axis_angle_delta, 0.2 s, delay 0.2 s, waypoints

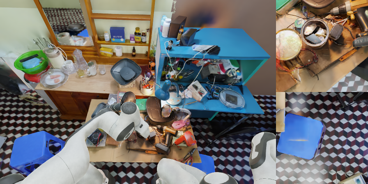R 70 -712 347, -1 0 -100, 6 -100 0, 23. L 239 -10 360, 10 -9 -99, -59 -81 1, 64. Camera -112 -23 1149, 63 0 -78, 2 -100 2

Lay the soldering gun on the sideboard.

right position: 0.1 0.1 0.0; rotation: -0.26 -0.31 0.91 0.9; gripper: 2.4
left position: 3.2 -13.5 -2.4; rotation: -0.55 -0.02 -0.83 12.4; gripper: 6.7
